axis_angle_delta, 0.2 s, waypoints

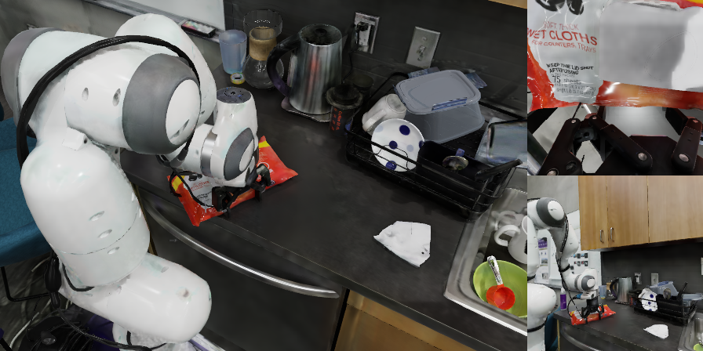R 384 60 136, 1 -1 -100, 91 -42 1, 86. Camera -189 -351 1014, 58 35 -74, 52 -85 0

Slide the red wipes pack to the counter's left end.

position: 2.7 4.3 0.2; rotation: 0.52 0.22 -0.82 0.8; gripper: 8.6
